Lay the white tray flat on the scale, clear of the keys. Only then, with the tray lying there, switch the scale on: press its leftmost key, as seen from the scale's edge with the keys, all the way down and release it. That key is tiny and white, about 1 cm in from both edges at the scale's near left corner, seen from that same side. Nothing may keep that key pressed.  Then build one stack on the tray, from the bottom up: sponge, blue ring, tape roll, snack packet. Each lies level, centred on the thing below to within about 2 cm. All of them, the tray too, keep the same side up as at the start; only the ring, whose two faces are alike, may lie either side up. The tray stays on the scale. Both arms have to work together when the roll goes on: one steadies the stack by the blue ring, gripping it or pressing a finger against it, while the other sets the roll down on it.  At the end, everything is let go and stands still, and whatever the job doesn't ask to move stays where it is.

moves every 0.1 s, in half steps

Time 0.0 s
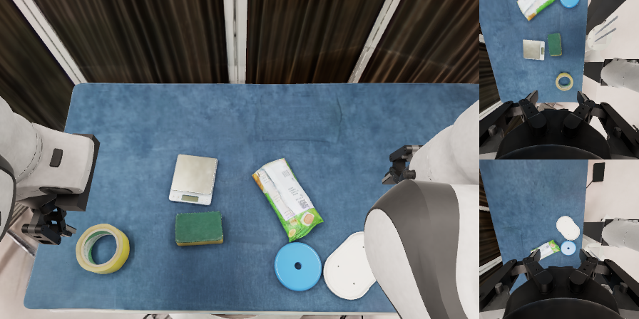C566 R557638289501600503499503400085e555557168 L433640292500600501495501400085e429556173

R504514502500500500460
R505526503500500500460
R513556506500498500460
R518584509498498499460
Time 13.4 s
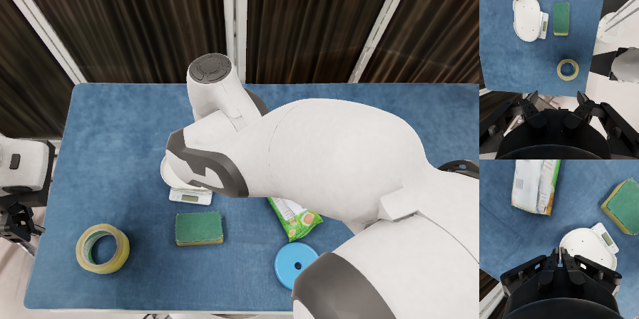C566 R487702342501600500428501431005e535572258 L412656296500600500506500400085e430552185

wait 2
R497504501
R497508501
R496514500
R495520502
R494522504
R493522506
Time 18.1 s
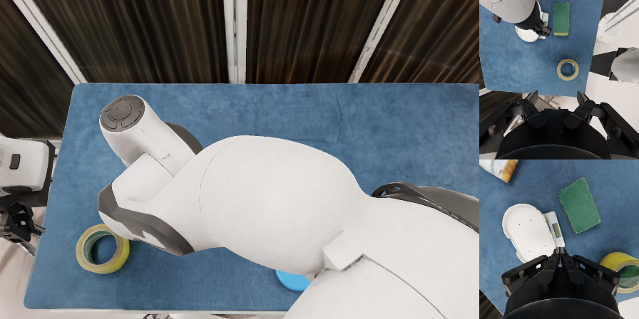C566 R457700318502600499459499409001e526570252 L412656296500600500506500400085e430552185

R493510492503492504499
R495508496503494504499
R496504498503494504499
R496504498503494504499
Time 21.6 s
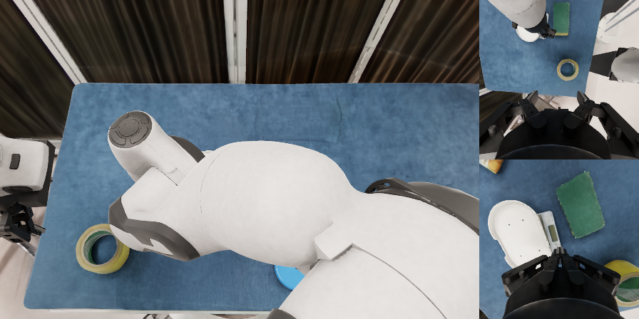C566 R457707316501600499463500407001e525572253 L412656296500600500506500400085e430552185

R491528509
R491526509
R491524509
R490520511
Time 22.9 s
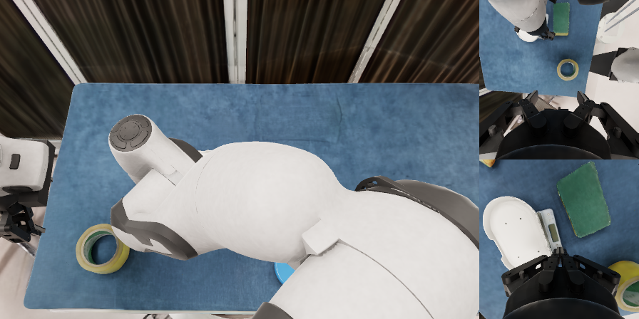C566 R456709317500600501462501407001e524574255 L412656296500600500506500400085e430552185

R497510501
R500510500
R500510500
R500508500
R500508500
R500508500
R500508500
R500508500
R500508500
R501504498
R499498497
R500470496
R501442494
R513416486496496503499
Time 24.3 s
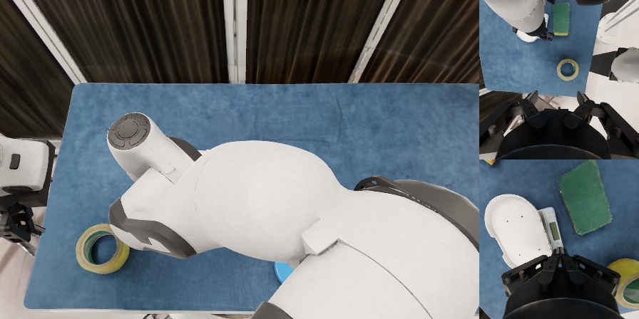C566 R455708318500600501462501407001e524573254 L412656296500600500506500400085e430552185

R530394474493492506499
R539390465492490507499
R566402449490482511499 L509506500
R589418434489476515499 L518512500
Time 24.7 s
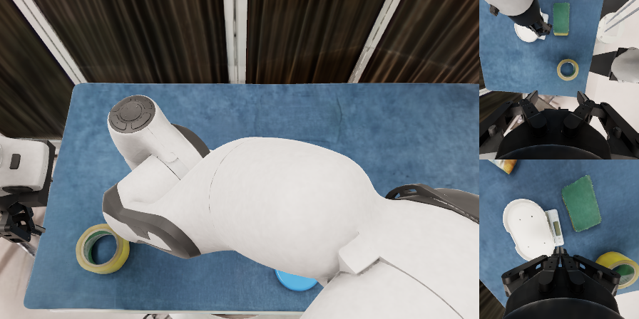C566 R456698319496600500465499406001e528569251 L412656296500600500506500400085e430552185

R600436423487474514499 L522516499
R609450419490470517540 L542530500
R609460419492468521540 L560546499
R610468417493468523540 L572556501
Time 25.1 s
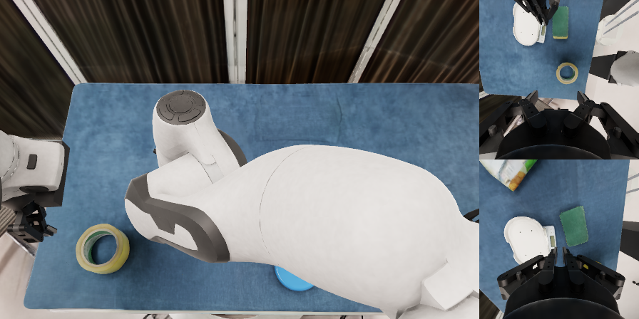C566 R469692311486599492479489403017e538561244 L417658296499600499506499400085e430551186

R610474417496468522540 L581566503
R609476419499468522535 L583568502
R606478421499468522527 L583570502
R583480431501476516519 L562556500
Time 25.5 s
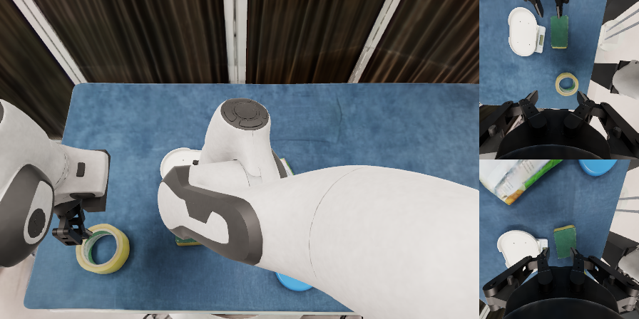C566 R482692304475596486494484401050e544556237 L430666296499600498506498400085e430550190

R583482433501476516510 L561556502
R582484428500474518500 L565556504
R589486423501470522500 L573562504
R577486430500476518500 L562554500
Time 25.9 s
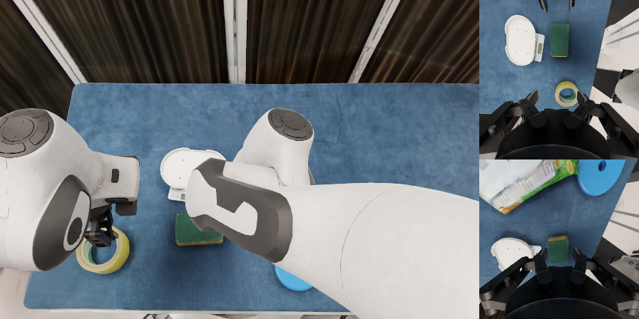C566 R491692299468593483506484401056e546553232 L439673296499600499506499400085e431549196

R580486429500476518500 L564558501
R581486427501476521500 L567558503
R587488424500474524500 L574564502
R575488434501478521500 L562554500
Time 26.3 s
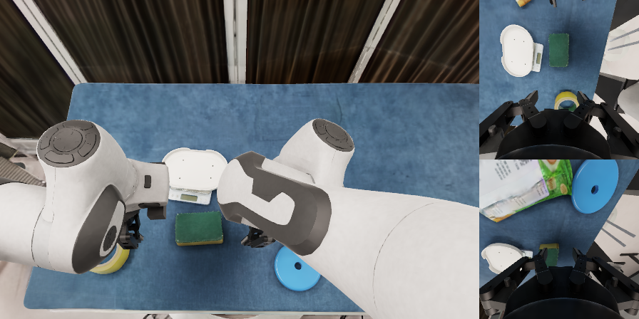C566 R501693293461590479518485403056e549552228 L449679296499600499506499400085e432548203

R577488435501478521500 L564556501
R574488431502476523500 L565558502
R579488427502474528500 L575562505
R564486435504480524500 L564552506
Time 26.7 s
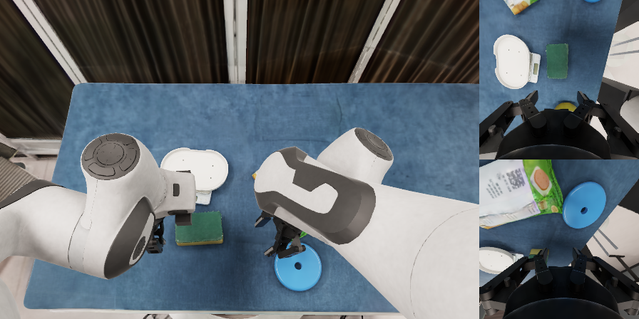C566 R512694287456586474530487405056e551551226 L459687296498600499506499400085e435548211

R566486434505482527500 L563550507
R568486430506480529500 L559548510
R573486426505478531500 L560548513
R556486438505482527500 L546538511
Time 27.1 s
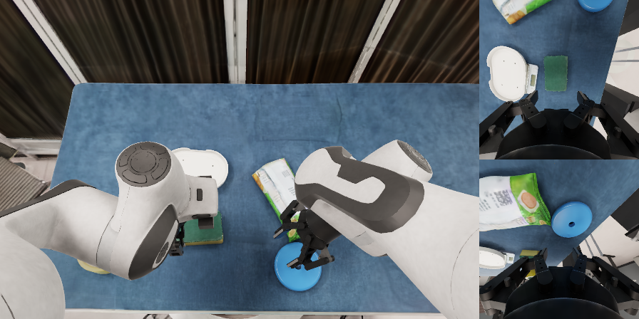C566 R523694282448581471539492408056e554551226 L467692295499600499506499400085e438549218

R550488442506484525500 L532530511
R542488444505484522500 L519522511
R537490445506484520500 L512516512
R534492447504484520500 L508512511
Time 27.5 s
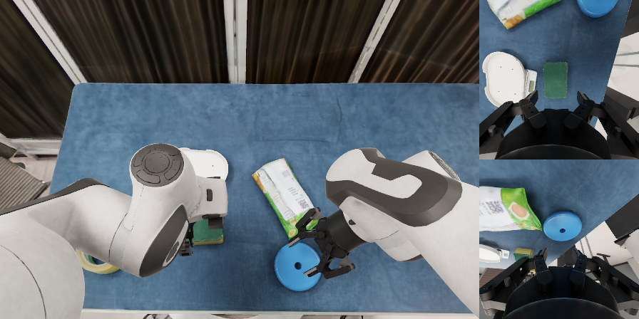C566 R529695278444577470544497410056e557551226 L471695296500600498507498400085e439550223

R529492452503486517500 L508510511
R523492456503488517500 L507510508
R512492461502492514500 L505508509
R508492464500492513500 L503508508
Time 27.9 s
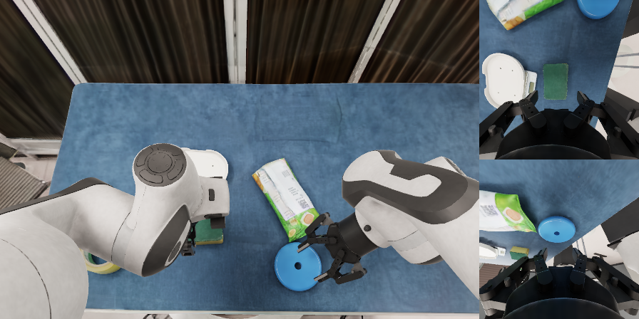C566 R534695275441575469548501412056e558551226 L472696296500600498507498400085e439550224

R506492463501492512500 L503506508
R508492464502492514500 L500506509
R510492465502492514500 L501506507
R510492465502492514500 L499506506
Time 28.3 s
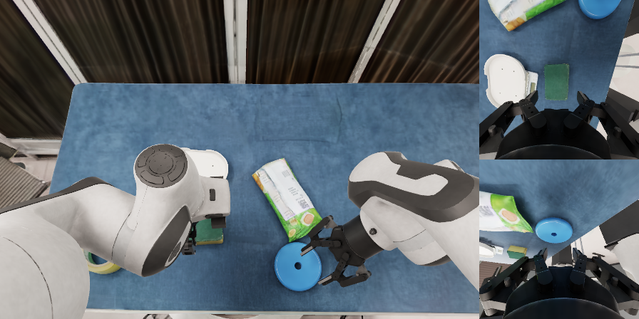C566 R536696274440573468550502413056e559551227 L472696297500600499507499400085e439550224

R504492469501494512500 L499506502
R498490472502494510500 L497504501
R494488475500496509500
R494486475500496509500
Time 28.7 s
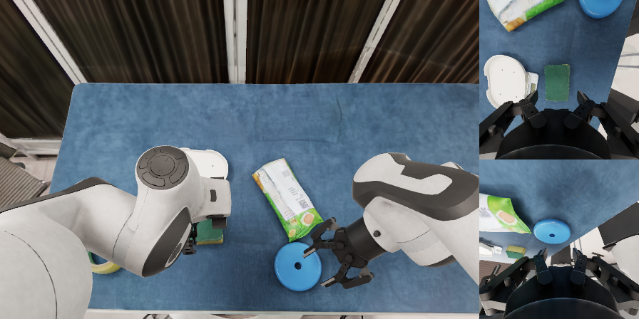C566 R537696273439572467551503414056e560552228 L472697297500600500506500400085e439550225

R494486475500496509500
R497488479501496507500
R497490483
R498492490
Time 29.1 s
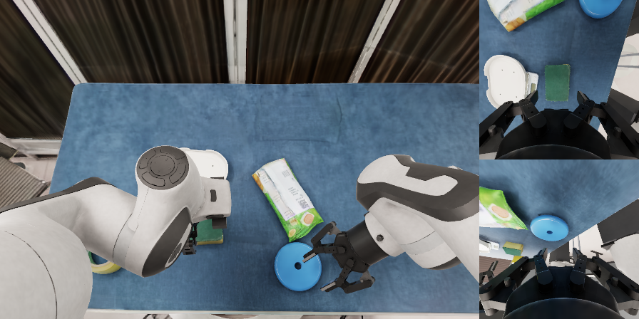C566 R537695270437570466552505415056e560551228 L472697297500600500506500400085e439550225

R498492495
R496494498
R497496501
hold
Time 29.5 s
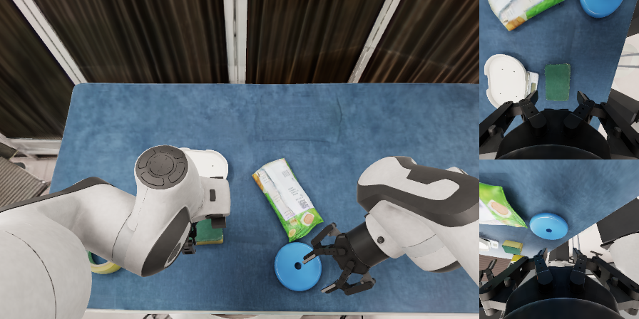C566 R537694270438570466553506415056e560551226 L472697297500600500506500400085e439550225

hold
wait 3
L501506498
L500516500
L502538501
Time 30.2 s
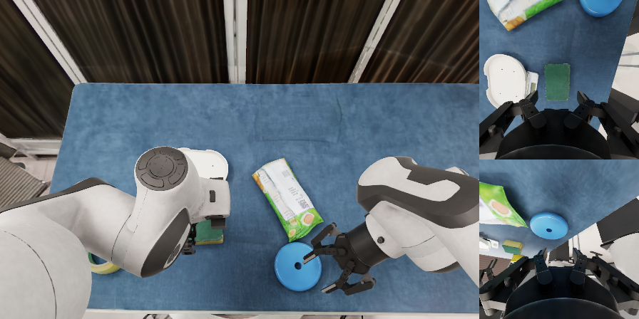C566 R537694270438570466553506415056e560551226 L472697297499600500506500400085e440550226

L503560504
L505576504
L505584504
L505578504
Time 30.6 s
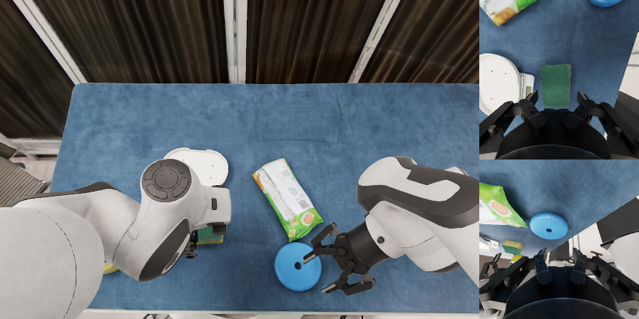C566 R537694270438570466552505415056e560551226 L472705296499600501505501400085e441553234

L502568510
L503548512
L503532517
L506520516
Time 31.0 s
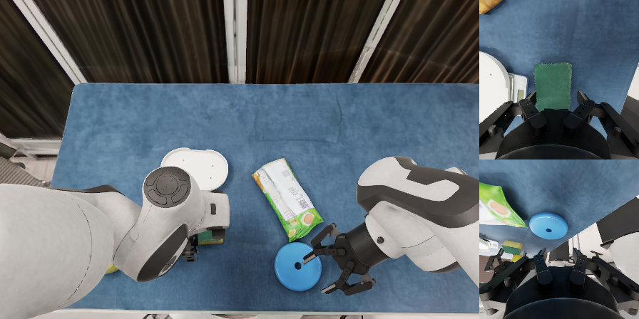C566 R536694270438570466552505415056e560551226 L471711295500600500506500400085e441555241

L506512516
L506510516500498500478
R500500504 L505510513500498500478
R500500504 L505510513498498499481
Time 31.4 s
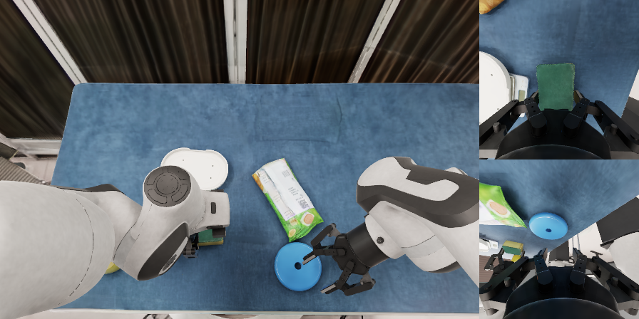C566 R536695270437570466552505415056e560551226 L471712296500600500506500400067e442556242

L504510511498500499491
L506508507
L503506504
hold
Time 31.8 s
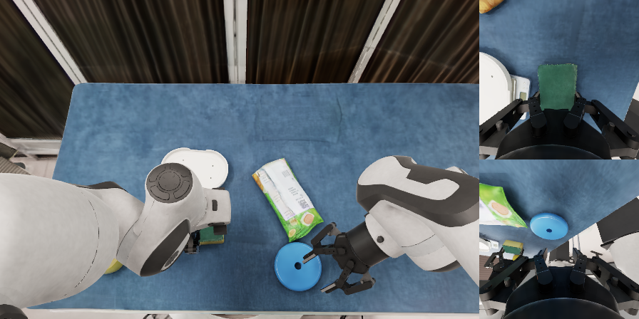C566 R536694270438570466552505415056e560551226 L472713297500600500506500400063e442557243

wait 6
L500486504
L499472511
L495444535500504500500
L491418557499508502500
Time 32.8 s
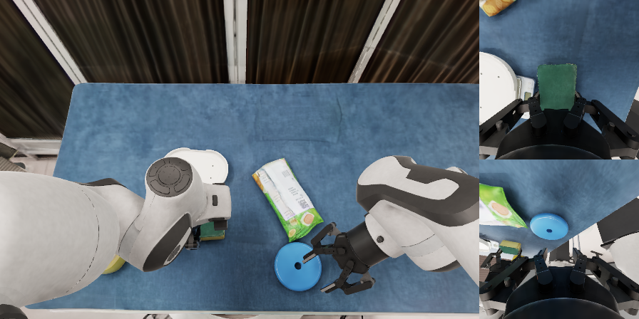C566 R536695270437570466552505415056e560551226 L472711301500600500506500400063e442556243

L485418575499510502500
L482426585499512502500
L480442585498512499500
L483462556498510499500
